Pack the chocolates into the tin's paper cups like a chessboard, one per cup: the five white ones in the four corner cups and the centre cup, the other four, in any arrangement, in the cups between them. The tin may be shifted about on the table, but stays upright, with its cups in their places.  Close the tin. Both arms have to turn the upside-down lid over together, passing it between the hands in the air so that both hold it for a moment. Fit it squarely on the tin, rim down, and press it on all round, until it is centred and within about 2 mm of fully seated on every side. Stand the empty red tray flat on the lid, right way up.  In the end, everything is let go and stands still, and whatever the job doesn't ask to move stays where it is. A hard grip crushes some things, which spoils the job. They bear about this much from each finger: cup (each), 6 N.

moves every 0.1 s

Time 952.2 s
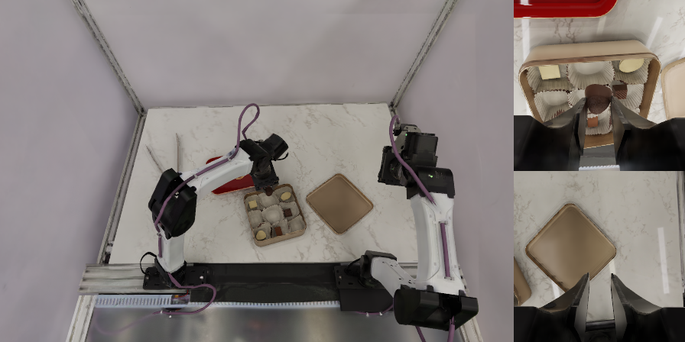C560 R585685351511574566599498485022 L500721358509596528596485524025

L501504499
L500504500
L499503501
L499503501
L499503501
L499503501
L499503501
L499503500
L499503500
L499503501
L499503501
L499508500498499502500
L500512500498500503500
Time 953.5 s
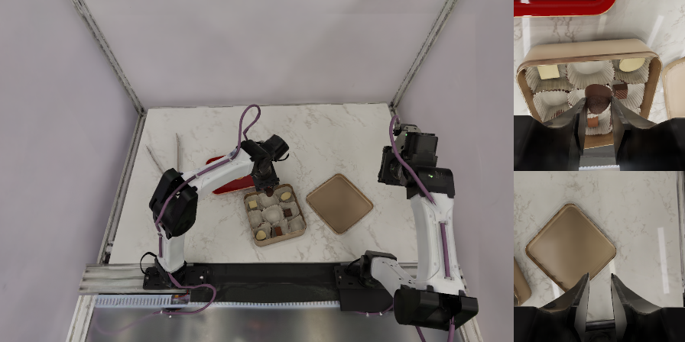C560 R585685351511574566599498485022 L500722358508596527596485524025

L500523500496500505500
L500531501495500506500
L501537501494500507500
L502538502494500507500
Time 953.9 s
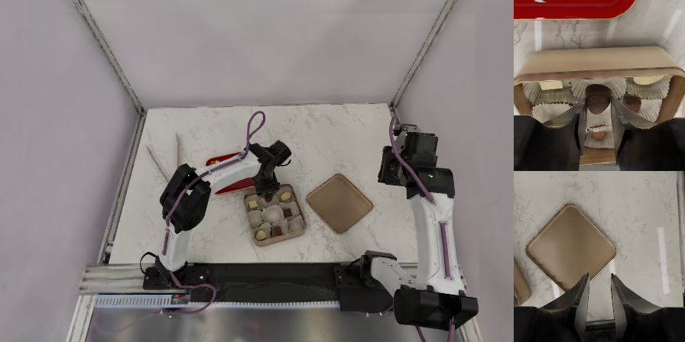C560 R585685351511574566599498485022 L499733357500598520597495525025

L503530503496500505500
L505520504498500503500
L507505506
L508496507
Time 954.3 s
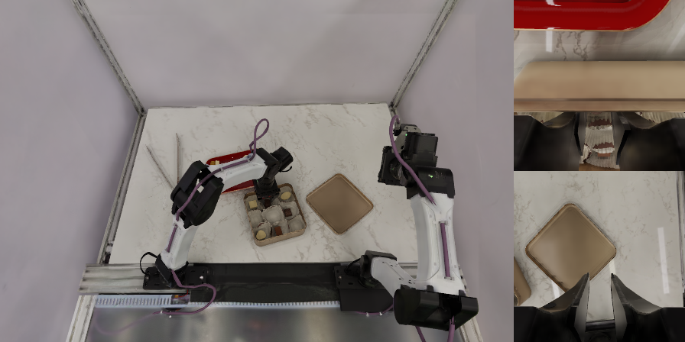C560 R585685351511574566599498485022 L498741356495599515597501525025

L507495507502500499514
L507495507502500499505
L507495507
L505495505
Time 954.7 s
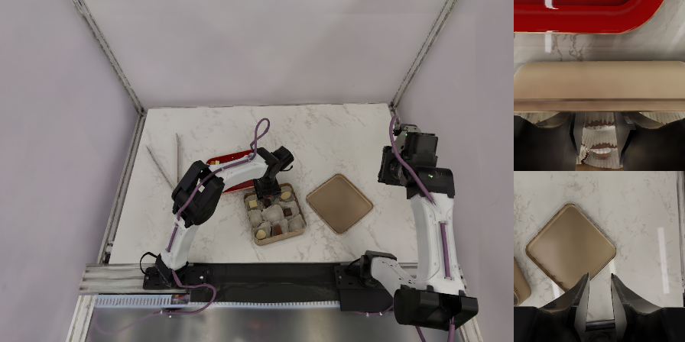C560 R585685351511574566599498485022 L500741357496599515597501525030

L504495504
L502496502
L500497501
L499490500502500499500
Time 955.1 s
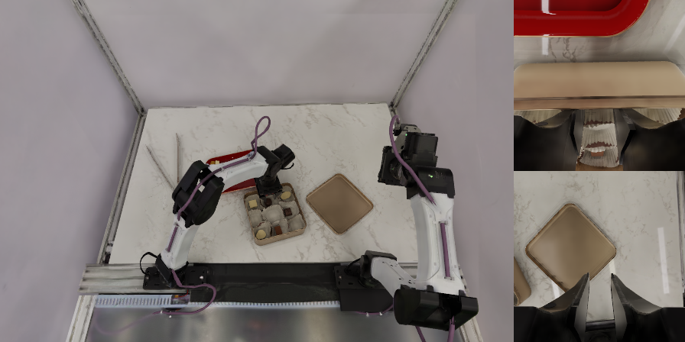C560 R585685351511574566599498485022 L501740358497599517597499525030

L499482499503500497500
L499466498506500494500
L498450498508500491500
L496442500510499489500
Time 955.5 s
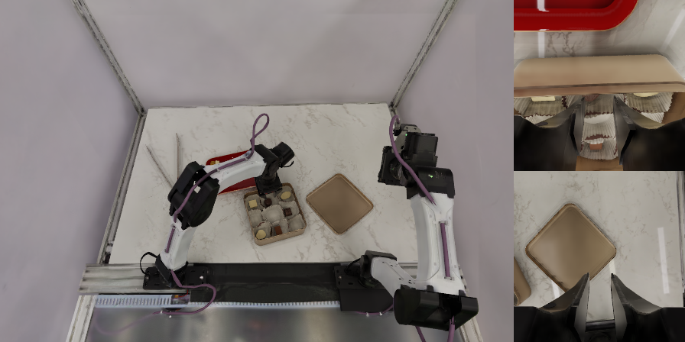C560 R585685351511574566599498485022 L501736358499598519597496524030

L493444502510499490500
L480467521507495495500
L469490540505491501500
L458506560503485505517
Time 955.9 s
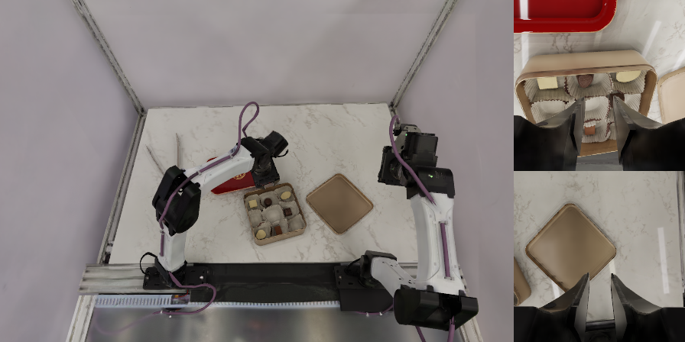C560 R585685351511574566599498485022 L499723365507595529595485528032

L454511576504480508517
L456514576504480509524
L458515570504481509512
L461514560503484508510
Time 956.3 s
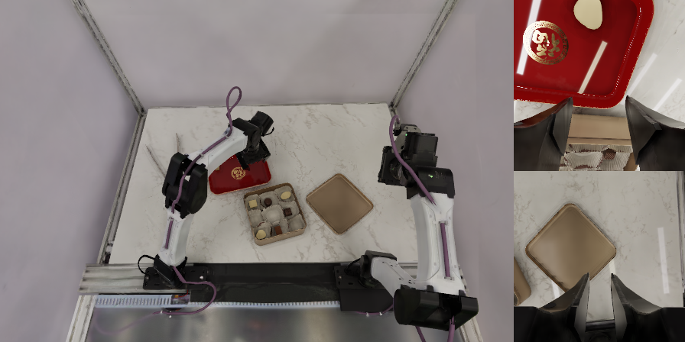C560 R585685351511574566599498485022 L488727389494594534589489545057

L463513554502487507500
L470509541501490505500
L475507529500493504500
L483504513500496503500
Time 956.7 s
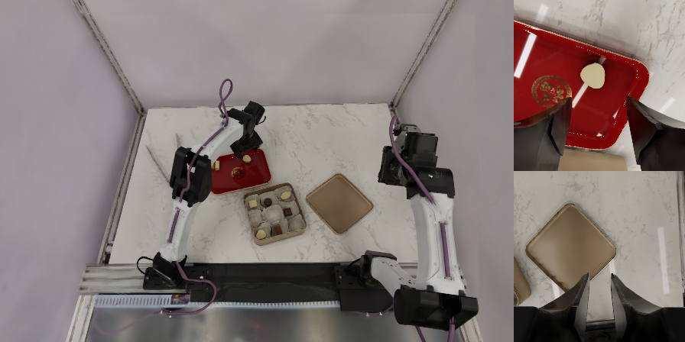C560 R585685351511574566599498485022 L481731402487593535584492553058

L489500504
L492499501
L492499500
L493499500
L493499500
L493499500
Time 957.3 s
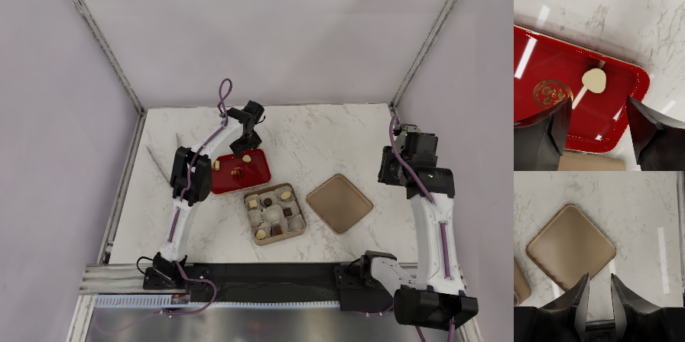C560 R585685351511574566599498485022 L480731404486593535584492554058

L493499500
L494499500
L496499499
L499499498
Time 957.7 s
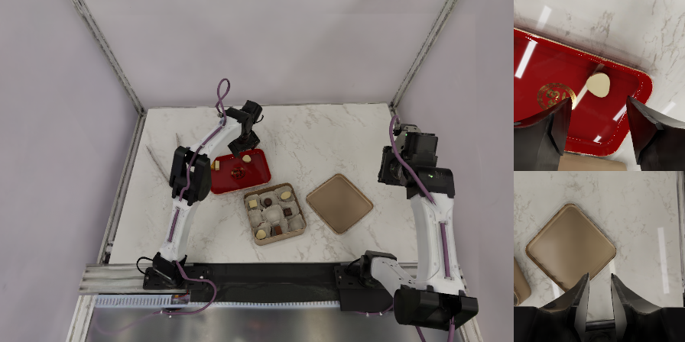C560 R585685351511574566599498485022 L478732404485593535583493555058

L501498498
L501497498
L502496500
L502496500
L502496500
L502496500
L502496500
L502496500
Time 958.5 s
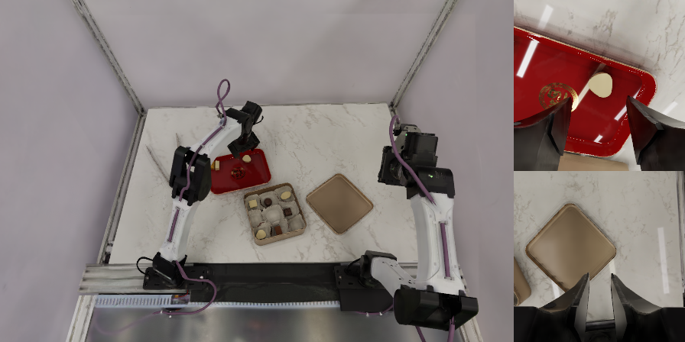C560 R585685351511574566599498485022 L478732403484593534583494555058

L502499500500500499494
L501503501499500500494
L502512501498500501490
L503521500496500501494
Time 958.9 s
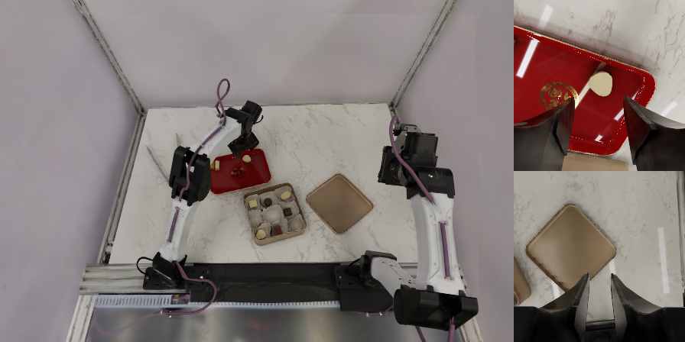C560 R585685351511574566599498485022 L478732403484593534583494555050

L504528501495500502495
L503536502494500502500
L503539502494500503500
L502538501494499503500
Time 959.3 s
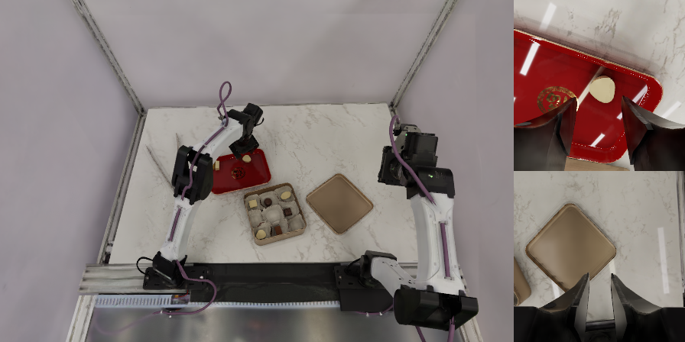C560 R585685351511574566599498485022 L478736403483593532583496555048

L503528502496499502500
L503520503
L503515503
L503515503
L503515503498499500494
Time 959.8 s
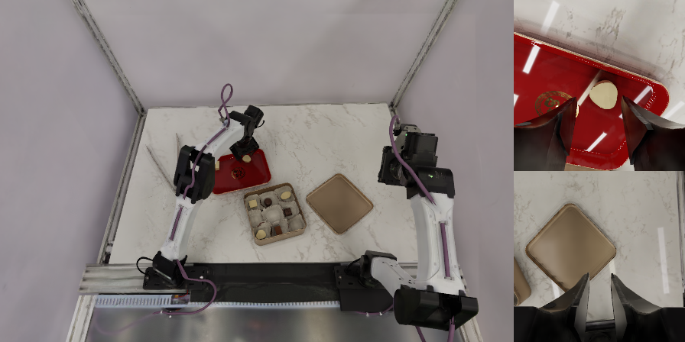C560 R585685351511574566599498485022 L478739403482594530583498555047

L503515503498499500494
L502515501498499500488
L501512499498499501488
L501505499499500500488
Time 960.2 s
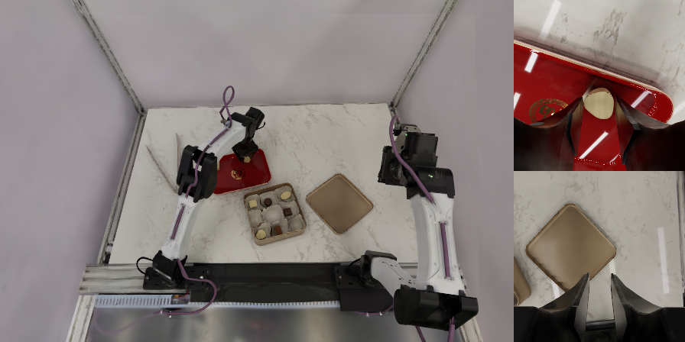C560 R585685351511574566599498485022 L478743404481594528583500555033

L501500500500500499488
L501498500500500499488
L501498500500500499488
L501498500500500499494
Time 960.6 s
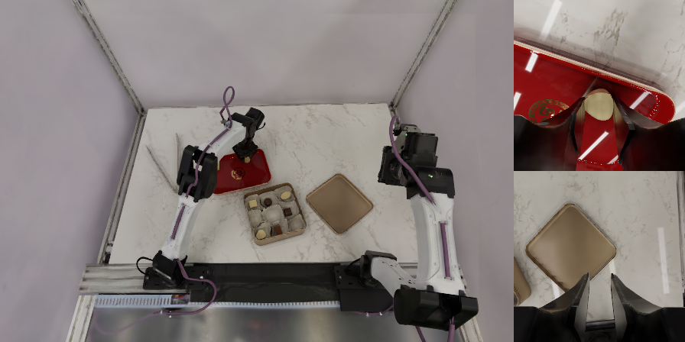C560 R585685351511574566599498485022 L478743404481594528583501555029

L501498500500500499494
L501489501502500498494
L502479501504500497504
L502463501507500496500
L502446500509500494500
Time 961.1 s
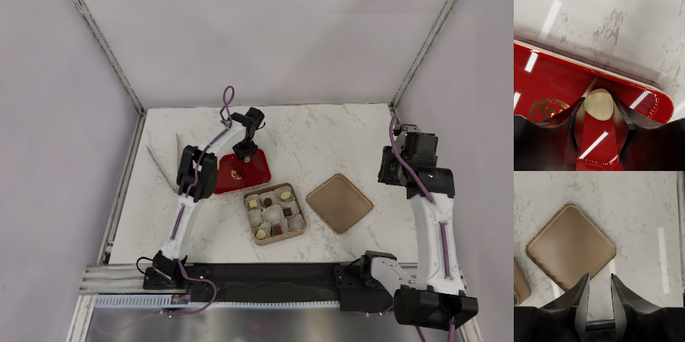C560 R585685351511574566599498485022 L478743404481594528583500555029

L511439491510501493500
L521439482509503492500
L539456462505507492500
L555473447501510492500
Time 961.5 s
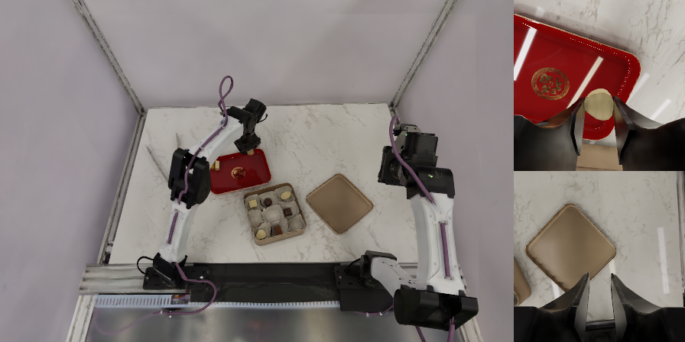C560 R585685351511574566599498485022 L485725399489592538585489552029

L562488435498512492500
L563492432498511491500
L556491431498510490500
L552486432499509489500
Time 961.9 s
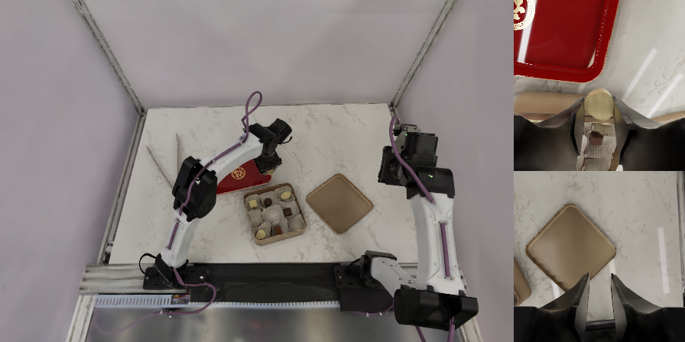C560 R585685351511574566599498485022 L503726376498594533591488540029

L547484431500509488500
L544484428499510488500
L537487427498509489500
L532489429497509490500
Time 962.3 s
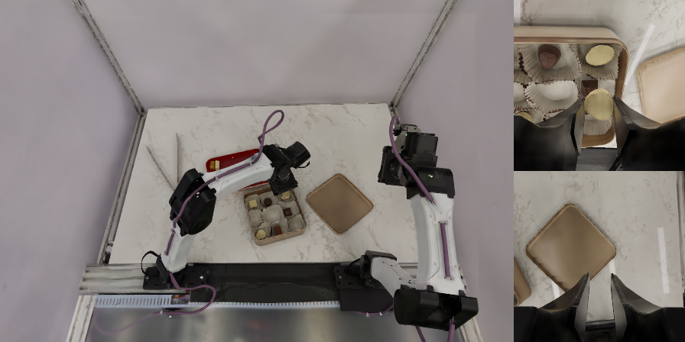C560 R585685351511574566599498485022 L516723353508595530594483529029

L525493436497508491500
L519495441496507492500
L513496456497505493500
L509495468498503494500
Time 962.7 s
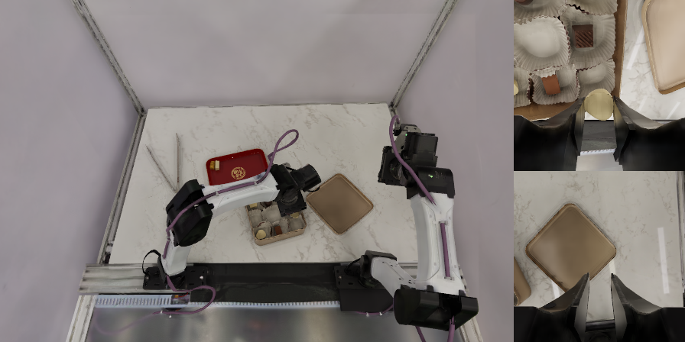C560 R585685351511574566599498485022 L521724336513596525596481522029

L506494483499501495500
L503494492500500495500
L502494496500500496500
L501494497501500496500
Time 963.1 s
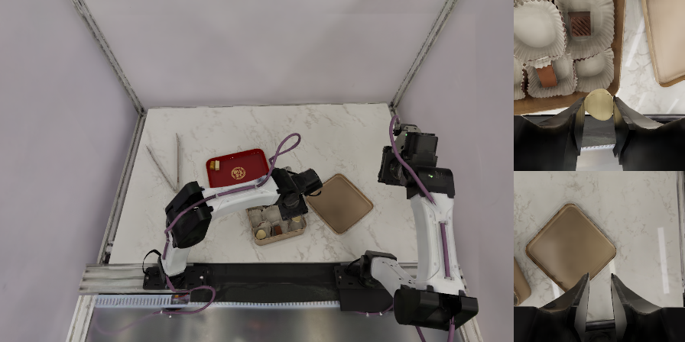C560 R585685351511574566599498485022 L522724333515596524595480522029

L501494497501500497500
L501494497501500497500
L501494498500500497500
L501496498
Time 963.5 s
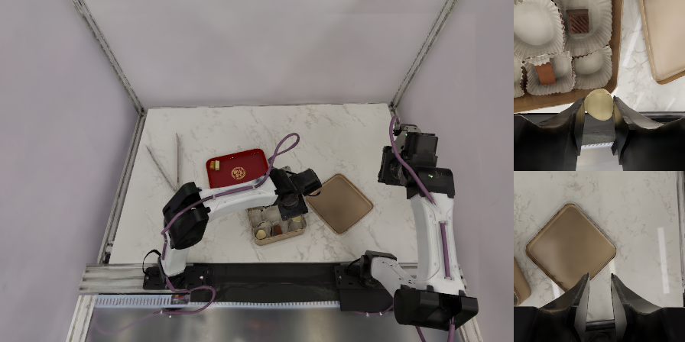C560 R585685351511574566599498485022 L522722332517595525595478522029

hold
hold
L499502500
L499502500
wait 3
L500505501500500501500
L500510501499500502500
L500522502498501505500
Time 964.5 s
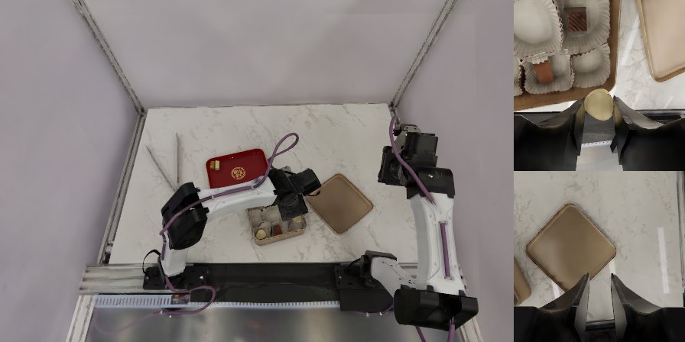C560 R585685351511574566599498485022 L522722332518595524595476522029

L501534503497501508500
L501546503496501511500
L501551503495501513500
L502541504496501510500
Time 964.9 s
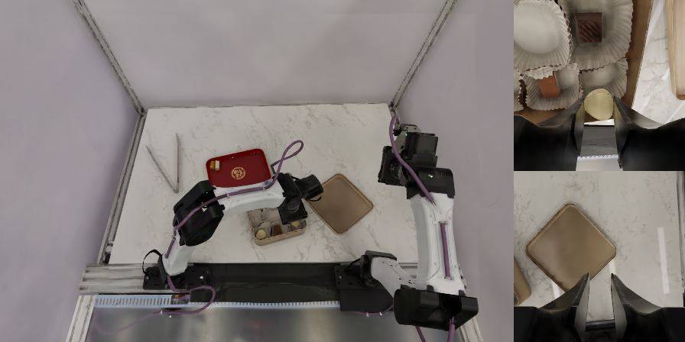C560 R585685351511574566599498485022 L521734332508598520596487523029

L505528506498501506500
L505514506499501503500
L505507505
L503507504500501502514
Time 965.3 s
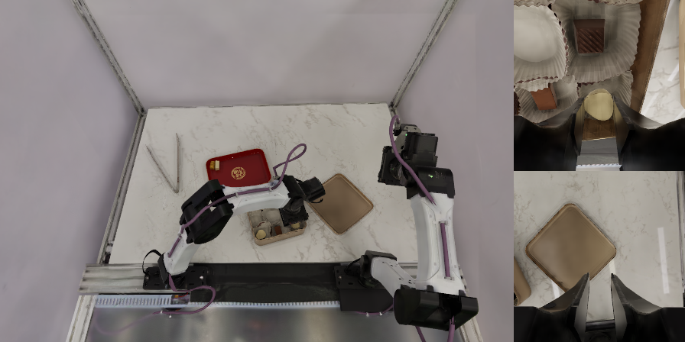C560 R585685351511574566599498485022 L522738332506598518597490523030

L503506503
L503505504
L503505504500501502491
L501505503500501502490
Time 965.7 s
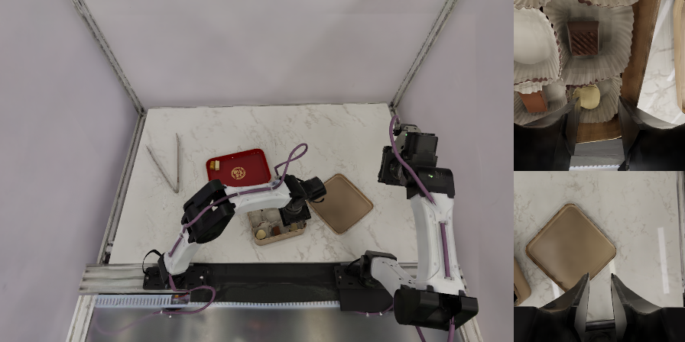C560 R585685351511574566599498485022 L523738333507598519597489523037

L498504501500501502492
L495504499499501503500
L495504499499501503500
L495504499
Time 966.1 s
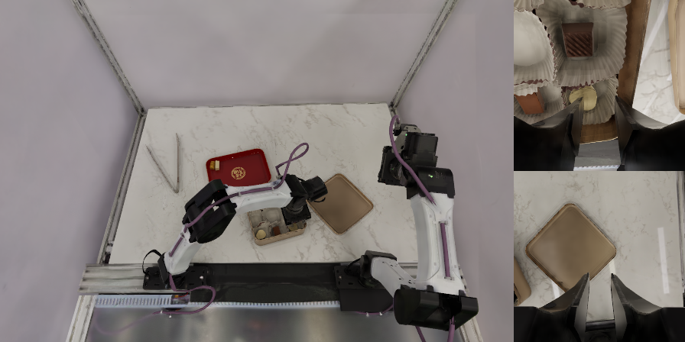C560 R585685351511574566599498485022 L524738333507598519597489522033

L496495499501501500500
L497486499502500498500
L497469499503500494500
L496453499505500490500
L492442502507499488500
